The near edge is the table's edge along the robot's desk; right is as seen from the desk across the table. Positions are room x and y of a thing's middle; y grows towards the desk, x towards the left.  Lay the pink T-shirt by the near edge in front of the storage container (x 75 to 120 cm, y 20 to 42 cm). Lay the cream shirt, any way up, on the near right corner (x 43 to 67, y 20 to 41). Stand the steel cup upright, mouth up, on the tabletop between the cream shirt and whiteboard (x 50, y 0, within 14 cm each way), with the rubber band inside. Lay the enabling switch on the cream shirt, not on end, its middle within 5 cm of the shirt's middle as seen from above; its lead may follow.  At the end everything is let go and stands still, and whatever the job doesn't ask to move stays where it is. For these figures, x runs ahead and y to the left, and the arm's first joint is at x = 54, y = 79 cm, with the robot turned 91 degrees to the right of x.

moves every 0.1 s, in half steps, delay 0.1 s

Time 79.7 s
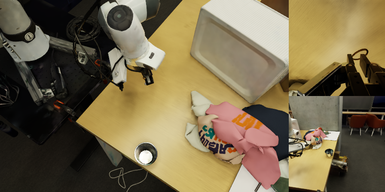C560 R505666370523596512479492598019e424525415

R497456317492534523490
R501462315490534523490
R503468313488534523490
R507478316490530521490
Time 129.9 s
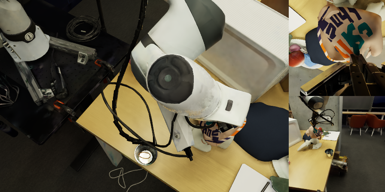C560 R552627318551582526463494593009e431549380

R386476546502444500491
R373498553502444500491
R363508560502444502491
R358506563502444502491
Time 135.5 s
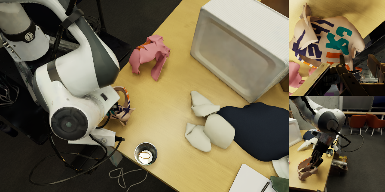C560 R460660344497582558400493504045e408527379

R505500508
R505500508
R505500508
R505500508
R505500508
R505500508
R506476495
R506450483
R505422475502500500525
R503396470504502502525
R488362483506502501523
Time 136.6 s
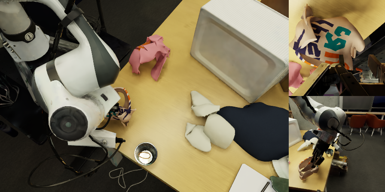C560 R461658341497583556400494504051e407527379

R478334498506502501514
R479360510506500501506
R484394518506500501500
R488432521506500501500
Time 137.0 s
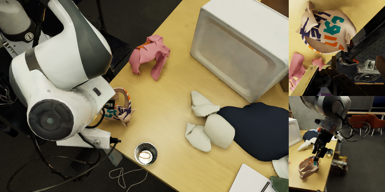C560 R460644337498583556400494505070e403523382

R488458523508500503500
R489466525508500503500
R490470521506500503500
R495472515
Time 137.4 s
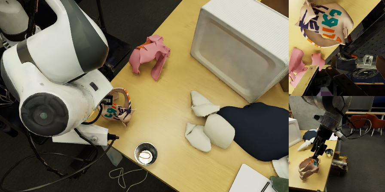C560 R459640338497582557400493505070e401521383

R499480508
R501488506
R502498504
R500504502
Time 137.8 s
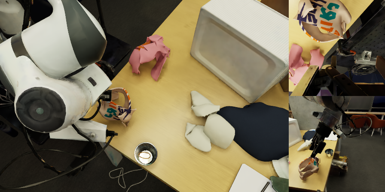C560 R458636340497581558400493505070e400520385

R500506502
R500506500
R502504498
R504504496
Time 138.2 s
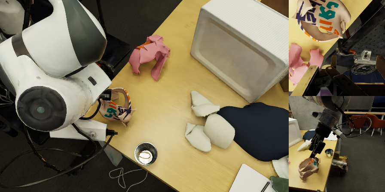C560 R458636340496581558400492505070e400520385

R504502496
R504502496
R504502496
R504502496
R490504505497520510494
R477504514494540521494
R466506524491556531495
R457502535490564535500
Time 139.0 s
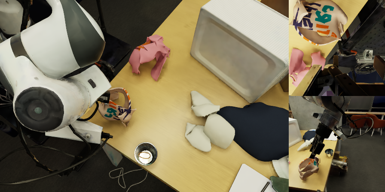C560 R456637340497582558402485515064e400519386

R456496541488568535500
R454494543486570536500
R454492545486570538500
R452494545486570538500
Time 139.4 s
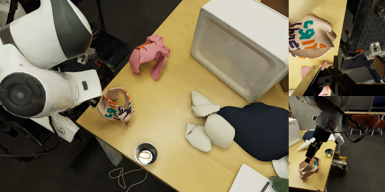C560 R450638344499584554417469547064e395515391

R450496543486568540500
R446498540484568540500
R446498538484568540500
R446498538484568540500
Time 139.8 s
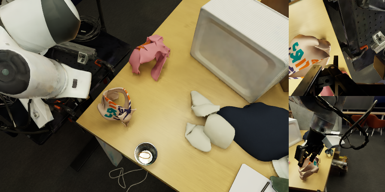C560 R444638349500587550447458573064e389511398

R446496538484568540500
R447496536484568540500
R447496536484568540500
R447498536484566540500
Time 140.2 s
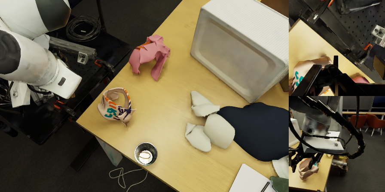C560 R437639354498589545485455588064e383509404

R447502536484566540500
R447504536484566540500
R448514538482568542500
R443522536482568542500
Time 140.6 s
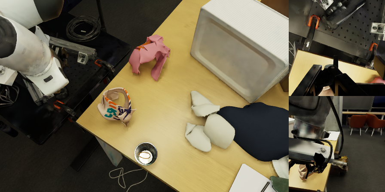C560 R430639359494591542524460589064e377507409

R440534538482568542500
R436544539484568542500
R432556539484568542500
R430564541484568542500
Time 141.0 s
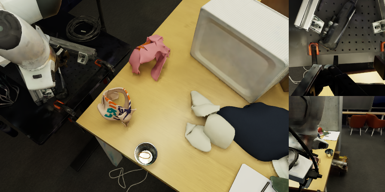C560 R423644365489591540560474576064e375507412

R428572542484568542500
R428574542484566542500
R447554528487546531500
R467534513492526519500
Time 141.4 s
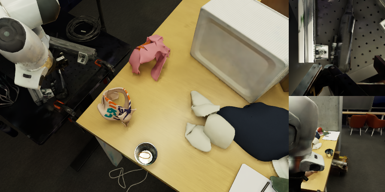C560 R414654372484591539585493551064e375507413

R484516502495512511500
R491506493495506507500
R493504493496502504500
R493504493
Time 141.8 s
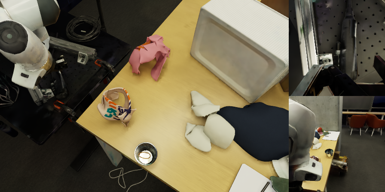C560 R411657374483590539590498544064e376507412

R493504495
R496504496
R498504498
hold
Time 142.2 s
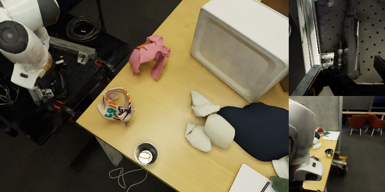C560 R411657373482591538590500544064e376507412

hold
hold
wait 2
R497530512500500500508
R493560525500500500508
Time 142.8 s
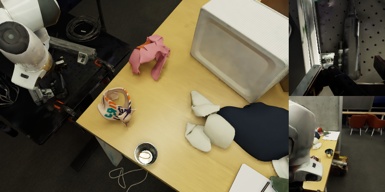C560 R411658373481591538590500544065e377507411

R490584537500502500506
R489594545
R490586543
R494576539
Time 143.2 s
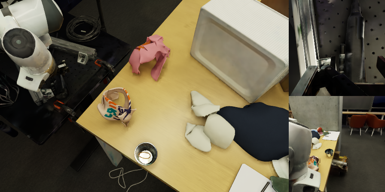C560 R408668377481591536590501544072e382509405

R498566534
R497562532
R500542524
R502526518
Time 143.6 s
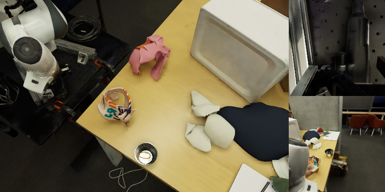C560 R407678381481591537590502543072e389512397

R505512510
R507502505
R508498503502500496460
R508498503502500496460
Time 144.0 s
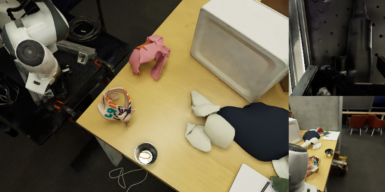C560 R406680382480591537590502544071e392513395

R506498503502500498460
R504498502500500498460
R502498500500500500460
R500498498500500500460
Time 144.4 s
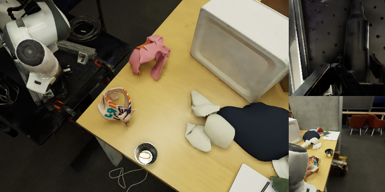C560 R407680383481591538590500544047e392513395

R498498498500500500460
R498498498500500500460
hold
hold
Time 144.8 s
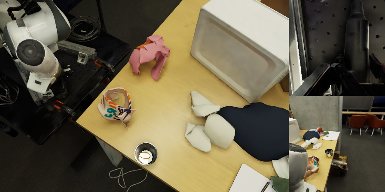C560 R407680383481591538590500544047e392513395

hold
hold
hold
hold
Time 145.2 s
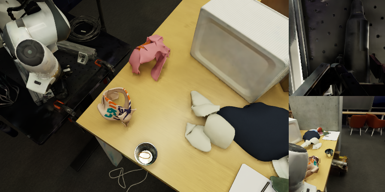C560 R407680383481591538590500544047e392513395

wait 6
R502464496
R505430491
R513398487
R520378480
R537372470
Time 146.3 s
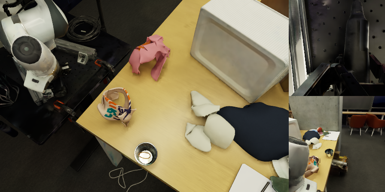C560 R408673382482590539590499545047e387510401

R552374460
R564396457
R572418456496500504490
R574440460496498504490
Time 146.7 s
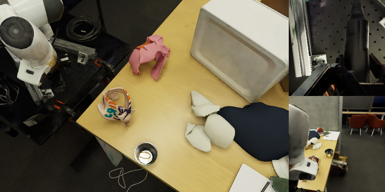C560 R416656376484591538590497544047e376507413

R581464465496494504490
R589480469496492504490
R595490470496490504490
R602500471498490504490
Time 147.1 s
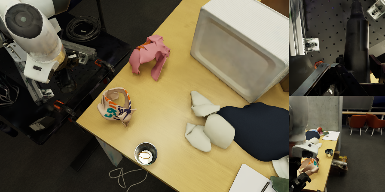C560 R427649370485593533588497548047e377507414

R606508471498490504490
R608512471496490504490
R584514479498494504490
R584514477496494504490
